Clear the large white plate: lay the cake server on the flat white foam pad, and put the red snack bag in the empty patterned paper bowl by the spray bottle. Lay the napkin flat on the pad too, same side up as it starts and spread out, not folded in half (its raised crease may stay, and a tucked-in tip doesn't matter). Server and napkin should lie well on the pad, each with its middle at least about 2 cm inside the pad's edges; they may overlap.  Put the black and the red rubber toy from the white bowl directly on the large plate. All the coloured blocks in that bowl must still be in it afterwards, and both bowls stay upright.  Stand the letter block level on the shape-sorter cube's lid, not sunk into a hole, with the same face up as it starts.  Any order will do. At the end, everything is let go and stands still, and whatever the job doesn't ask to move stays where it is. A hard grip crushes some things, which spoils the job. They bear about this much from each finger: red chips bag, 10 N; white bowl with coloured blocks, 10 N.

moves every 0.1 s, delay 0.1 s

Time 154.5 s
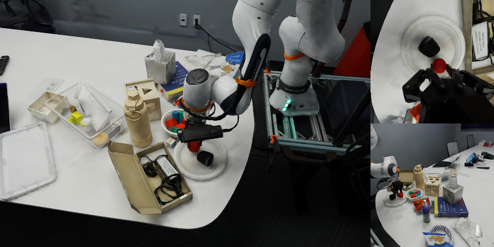C548 R508708405499600501402499483047e577558445

R500500498
R500500498
hold
hold
hold
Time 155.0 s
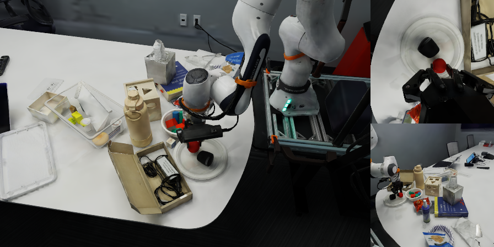C548 R508708405499600500402499482047e577558445

hold
hold
R502500501501500500522
R502500501501501500522
R501500501501501500519
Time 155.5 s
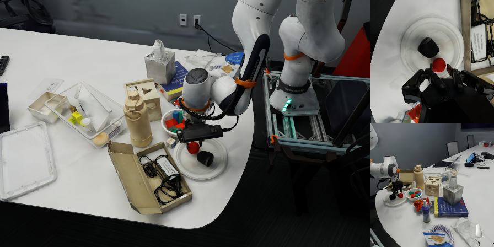C548 R508708404499600499402499481054e577558444

R501499501501501500510
hold
hold
hold
hold
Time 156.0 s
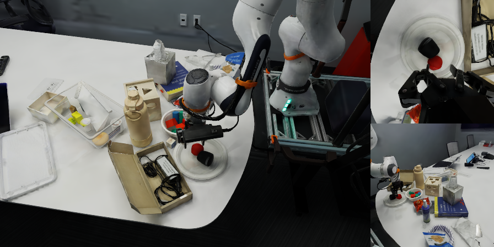C548 R508708404499600500402499481069e577558444

hold
hold
hold
hold
R500491501
